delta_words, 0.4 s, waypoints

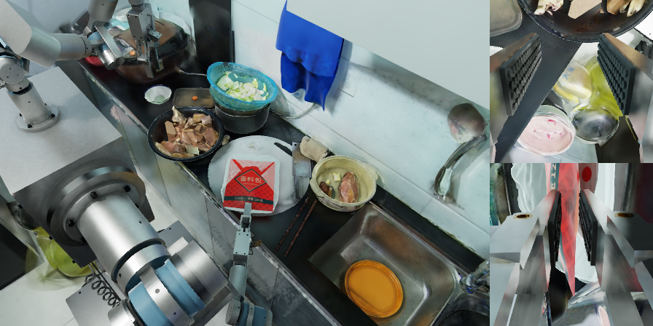R 15 935 576, 11 23 97, -3 97 -23, 13. L -315 682 981, 0 100 0, -26 0 -96, 42. Camera 979, 0 77 64, 100 -1 0

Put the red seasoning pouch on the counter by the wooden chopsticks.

R left 15 up 12 near 156 tipaway 11 tipright 2 close 13 L right 2 near 1 tipaway 0 open 2
